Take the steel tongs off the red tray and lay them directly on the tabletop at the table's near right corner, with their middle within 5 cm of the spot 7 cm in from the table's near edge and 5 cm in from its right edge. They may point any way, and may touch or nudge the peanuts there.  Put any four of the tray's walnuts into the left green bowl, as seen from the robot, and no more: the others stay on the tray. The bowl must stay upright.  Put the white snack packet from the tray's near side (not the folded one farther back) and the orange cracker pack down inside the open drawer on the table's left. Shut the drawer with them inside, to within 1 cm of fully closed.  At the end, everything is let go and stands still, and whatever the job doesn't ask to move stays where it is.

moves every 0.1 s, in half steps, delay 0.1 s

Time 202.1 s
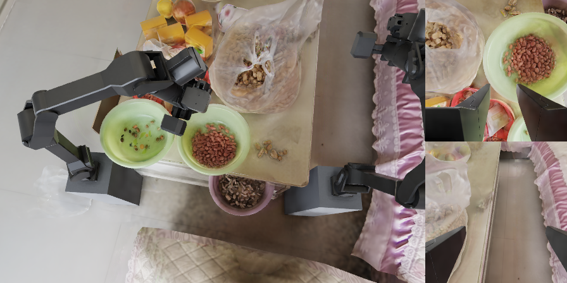C572 R617660377505562578600502492087 L494673332543589514467530411030

hold
hold
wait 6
L502508512501500502500
L506528544506500511500
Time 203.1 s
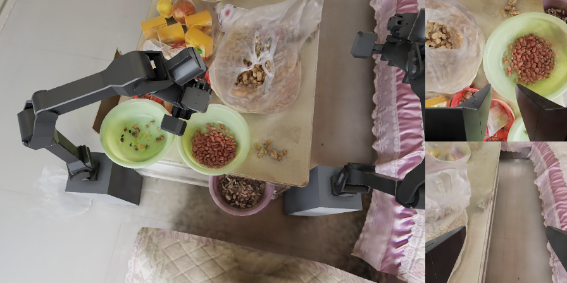C572 R617660377505562578600502492087 L494673332543589514467530411027

L509558585509502520500
L504586623510504530500
L492608644507506535500
L476622651504508539500
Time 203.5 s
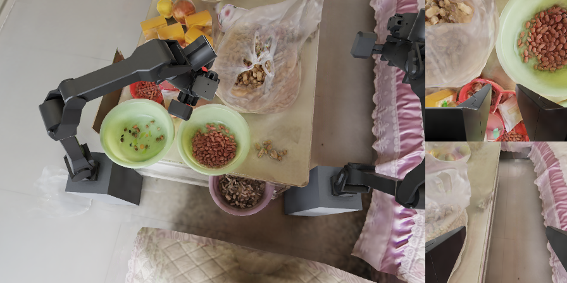C572 R617660377505562578600502492087 L495687350529594518461529413027

L459626644500510538500
L449620626496510533500
L450596597495508525500
L466560557496504514500
